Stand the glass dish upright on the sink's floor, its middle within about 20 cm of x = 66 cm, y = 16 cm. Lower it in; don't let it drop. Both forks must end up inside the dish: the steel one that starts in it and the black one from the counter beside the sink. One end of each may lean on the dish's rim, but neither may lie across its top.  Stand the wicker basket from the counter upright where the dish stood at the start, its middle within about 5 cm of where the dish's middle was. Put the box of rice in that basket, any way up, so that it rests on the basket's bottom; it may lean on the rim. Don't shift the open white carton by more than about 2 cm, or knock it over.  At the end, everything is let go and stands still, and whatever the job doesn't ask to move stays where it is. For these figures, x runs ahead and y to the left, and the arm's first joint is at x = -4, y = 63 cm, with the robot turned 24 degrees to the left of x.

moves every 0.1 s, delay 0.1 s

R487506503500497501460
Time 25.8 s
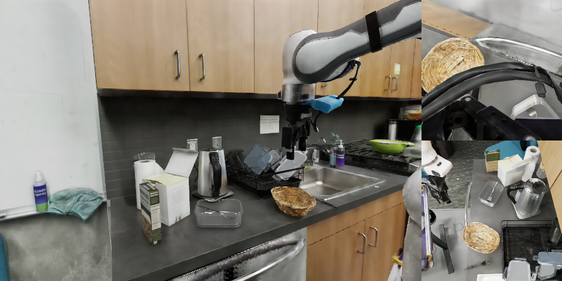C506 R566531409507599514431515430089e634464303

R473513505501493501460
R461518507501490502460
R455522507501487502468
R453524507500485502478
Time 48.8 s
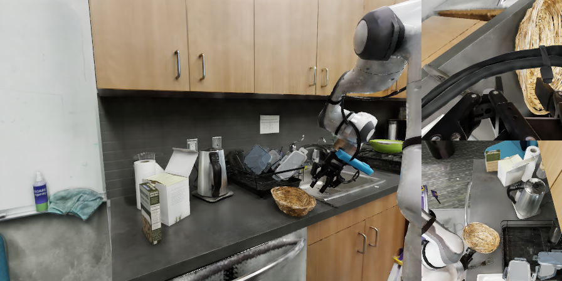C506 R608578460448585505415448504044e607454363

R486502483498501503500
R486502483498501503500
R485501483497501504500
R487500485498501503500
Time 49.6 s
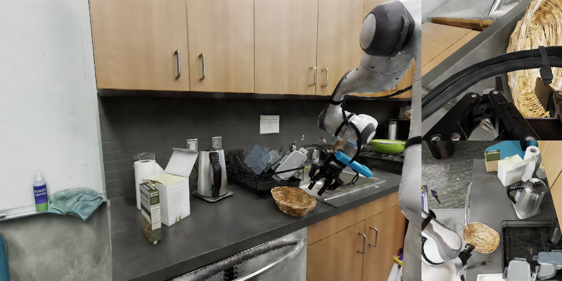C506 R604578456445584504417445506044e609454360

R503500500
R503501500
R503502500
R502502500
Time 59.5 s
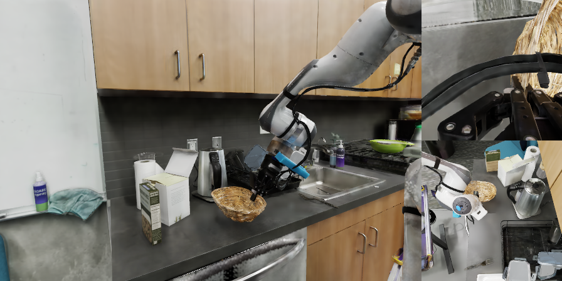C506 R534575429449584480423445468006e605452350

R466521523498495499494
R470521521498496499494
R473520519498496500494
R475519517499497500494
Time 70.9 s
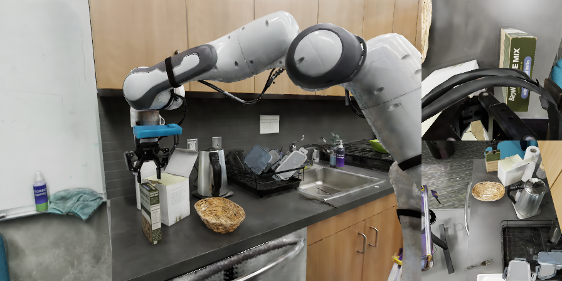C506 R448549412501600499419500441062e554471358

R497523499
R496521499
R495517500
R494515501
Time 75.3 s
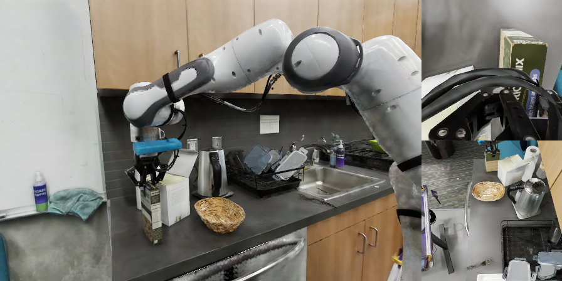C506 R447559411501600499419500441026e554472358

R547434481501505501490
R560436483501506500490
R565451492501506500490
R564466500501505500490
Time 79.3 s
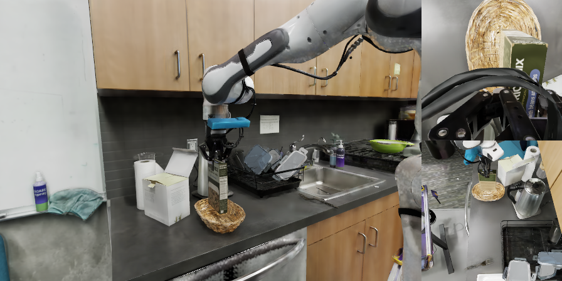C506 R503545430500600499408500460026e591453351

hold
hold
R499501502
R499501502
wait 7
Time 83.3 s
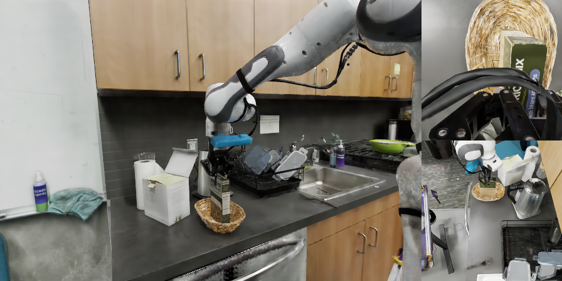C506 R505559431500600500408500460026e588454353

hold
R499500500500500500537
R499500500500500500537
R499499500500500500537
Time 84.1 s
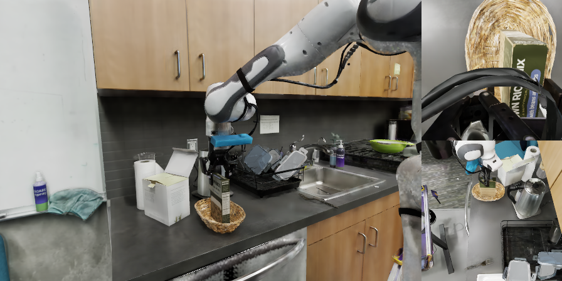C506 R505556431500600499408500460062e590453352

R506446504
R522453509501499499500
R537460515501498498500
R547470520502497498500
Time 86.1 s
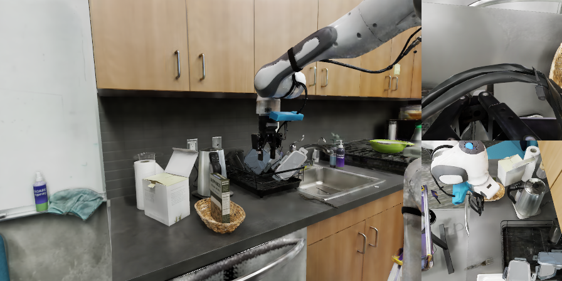C506 R556542447498600498414497449062e613451344

R538512517504496498500
R542514518504495499500
R535512516504496499500
R537513516504496499500
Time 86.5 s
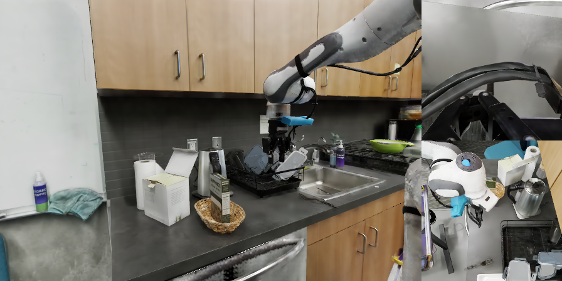C506 R564546450498600498416497446062e614451344

R538513517504496498500
R542516518504496498500
R535512516504497498500
R536514517503496498500
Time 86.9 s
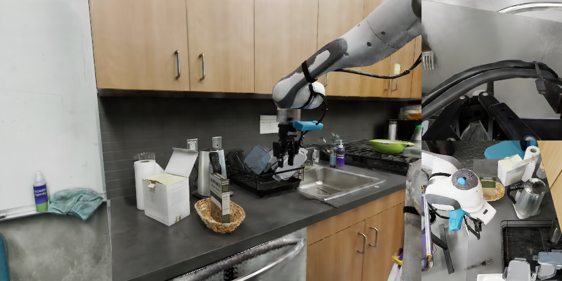C506 R575551453497600499418497443062e616451344

R538516518503496497500
R542520521503496497500
R535517520503497497500
R536520520503497496500
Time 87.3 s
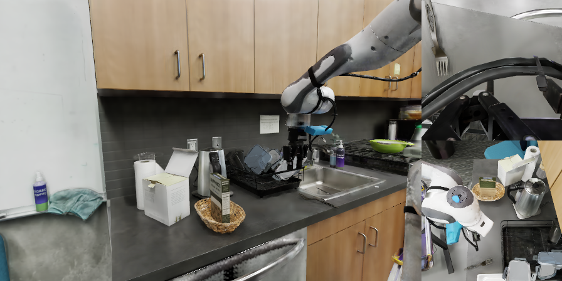C506 R585555456496600499420496441062e616452345

R536522521503496497500
R540525522503496497500
R533520519502497497500
R533522519502497497500
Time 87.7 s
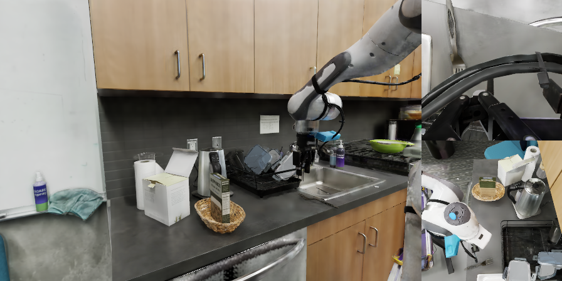C506 R595561459496600500422497438062e615452347

R533524521502497498500
R537528522502497498500
R532523520502498497500
R532526520501498497500
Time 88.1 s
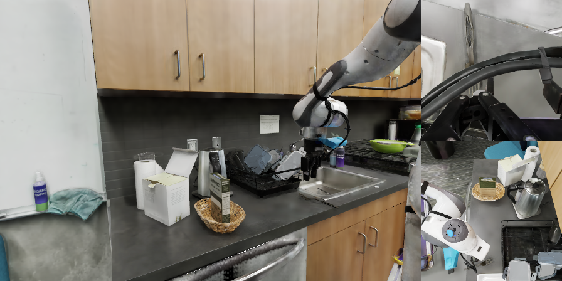C506 R605569462496600501424497435062e611452353

R530528520502498497500
R531530521502498497500
R531528520501498496500
R525526518501498496500
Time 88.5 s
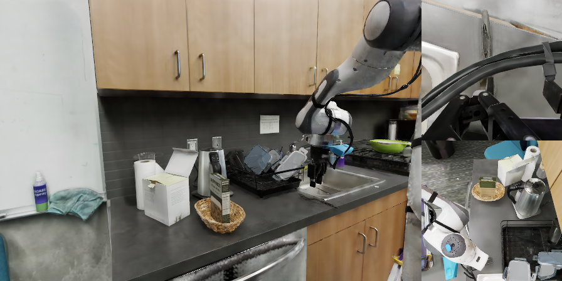C506 R611576464494600501425497434062e607453358

R520522517501498496500
R516518517501499496500
R513515517501499496500
R511512516502499496500
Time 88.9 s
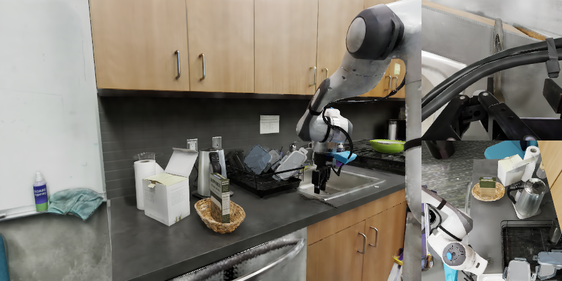C506 R615583465495600501426497433062e602455364

R510510516502499496500
R509509515502499497500
R508509514501499497500
R509509514501499497500
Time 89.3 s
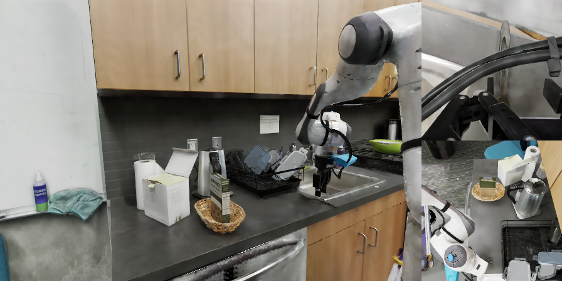C506 R617586466496600501426498432062e600456366

R508507514501499497500
R507505514502500497500
R506502513502500497500
R505501513
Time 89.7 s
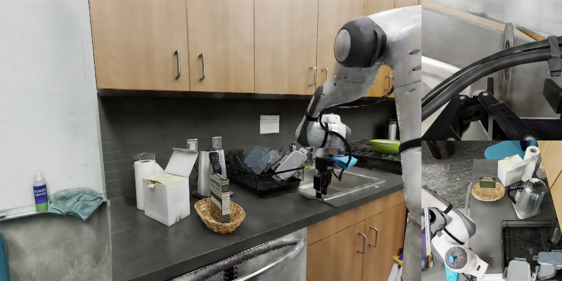C506 R617588466496600501427498432062e599457368

R504500512
R504500512
R504500510
R504501508
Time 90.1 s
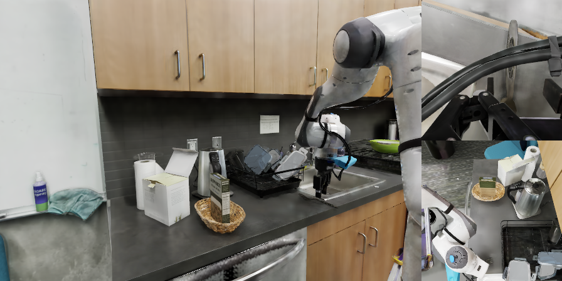C506 R618588468497600502427499432062e598457369

R502501504
R501501502
hold
hold
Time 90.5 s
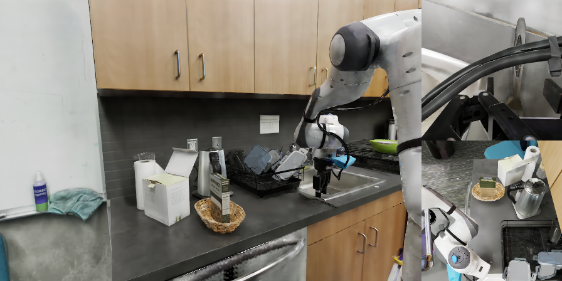C506 R619588470499600502427501432062e597458370

hold
hold
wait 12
R499505499500500501477
R498511498500499501477
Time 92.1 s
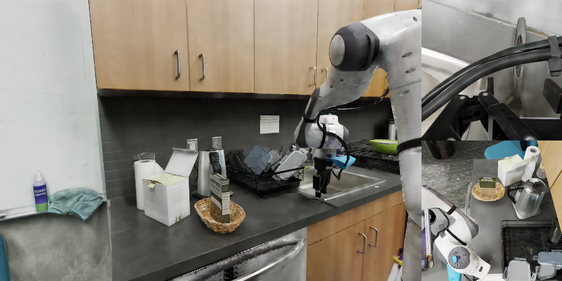C506 R619588470499600503427501432061e597458370

R498515498500499500480
R500518498499498499490
R502519498
R503518499
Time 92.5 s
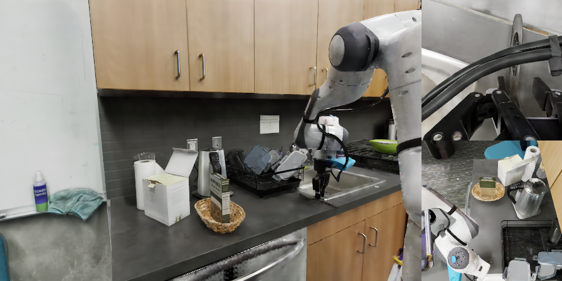C506 R617590469496600503427499432039e597458371

R504517500
R504516500
R504515500
R504515500
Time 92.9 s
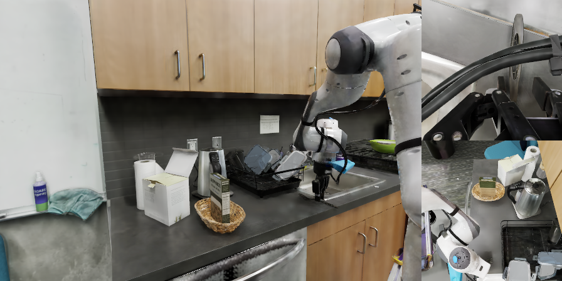C506 R617592469497600502427499432039e596459373

R505513500
R505511500
R504509500
R504508500
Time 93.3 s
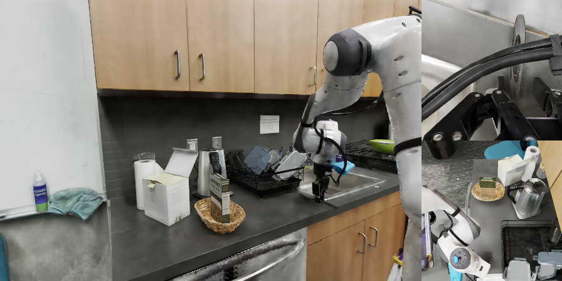C506 R617594469497600502427499432039e595460374

R504508500
R503507500
R503506500
R501503501
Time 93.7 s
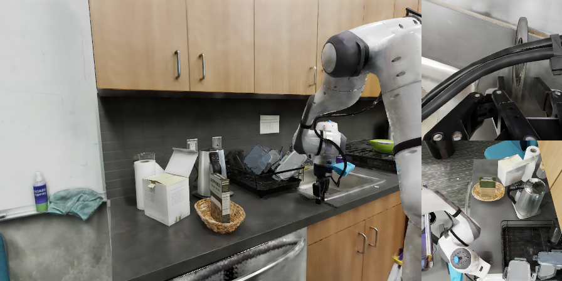C506 R618596469498600502427500431039e594460375

R500500500
hold
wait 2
R500500500500500500461
R500500500500500500461
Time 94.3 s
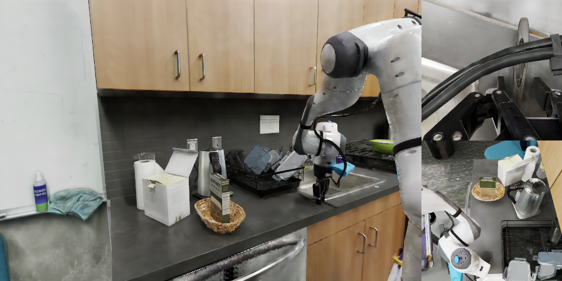C506 R618596469498600502427500431038e594460375

R500500499500500500464
R500498498500500500473
R500499498499500500483
R500496497499500500487
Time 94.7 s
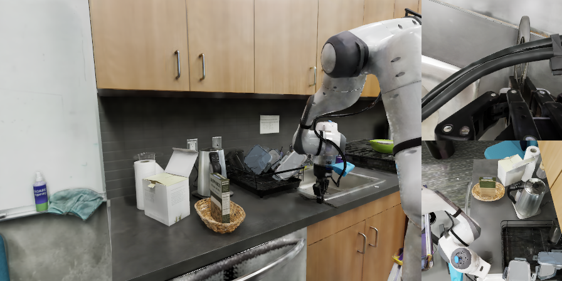C506 R618595470498600503428500431013e594460375

R500496497499500500487
R500496497499500500487
R500496497
R500496497
R500496497
R499496497
R501482498
R503469500
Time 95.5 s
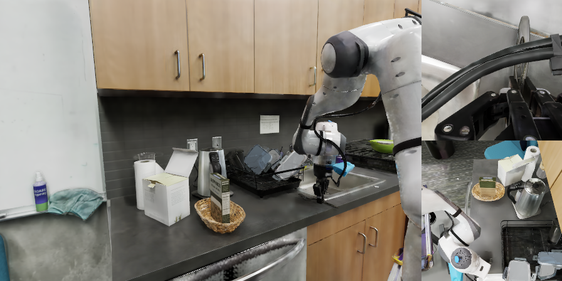C506 R618595469499600502428500430012e595460374

R515456508502501501490
R525448516504500502490
R532454520504500503490
R535462522504500503490
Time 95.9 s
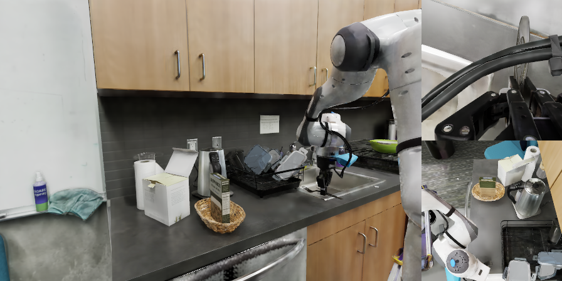C506 R624585472499600503428502430012e599458370

R536471523504498502490
R526482519503498501490
R524488524503497502490
R523492531504497503490
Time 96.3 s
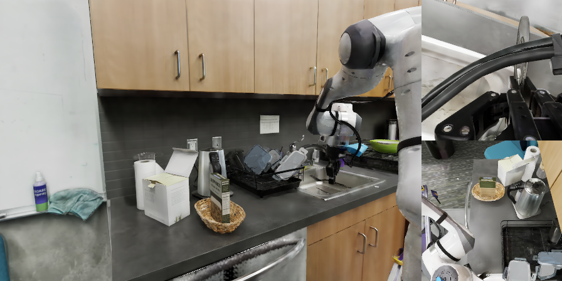C506 R635575476498600507428504431012e602457369

R528494538504497502490
R524498534503497501490
R523503538503497501490
R521506543504496501490
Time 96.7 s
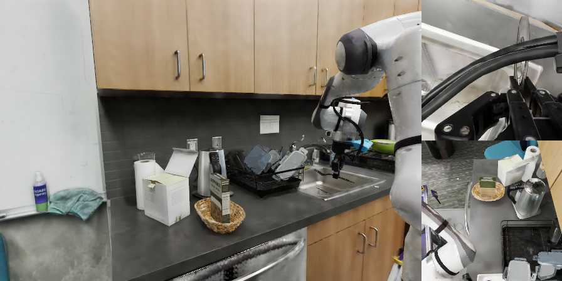C506 R644571484495599512429505429012e603460375

R523508548504496502490
R519509542503497501490
R520511544503497501490
R519513548504496502490
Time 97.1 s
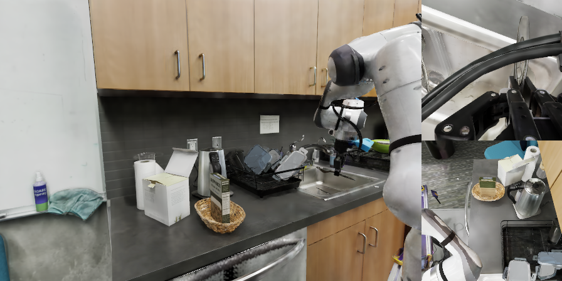C506 R649571492494599515431507428012e603464382

R520514553505496502490
R517514545504496502490
R517517546504496502490
R517518548505496502490
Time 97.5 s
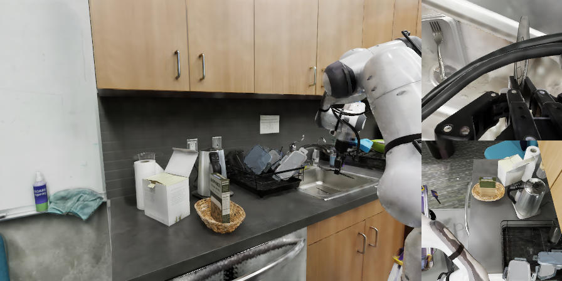C506 R655572503493598519432509427012e605470390

R519519553506496503490
R516518545505496503490
R517521546504496503490
R518524547504496503490
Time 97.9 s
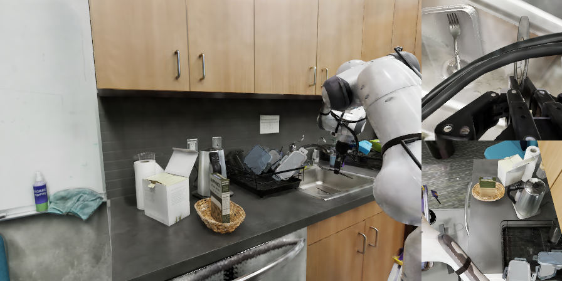C506 R662575514491597523434512426012e609479399

R519526552505496503490
R515524544505496503490
R516530542505496503490
R516535541505496503490
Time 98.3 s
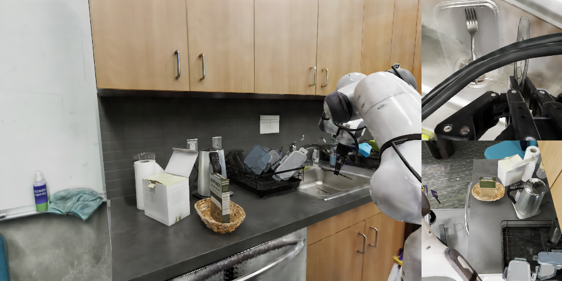C506 R667579522490596525435513425012e614487405

R516537540505496503490
R514535536504497503490
R510534530504497503490
R505532526504497503490
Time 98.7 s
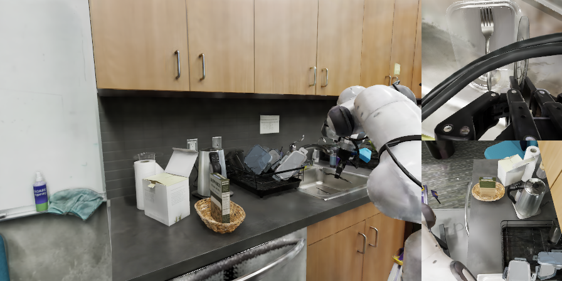C506 R673588530489596527436514424012e620499410

R501528522504497503490
R499525519503498503490
R499522517503498503490
R498520515503498503490
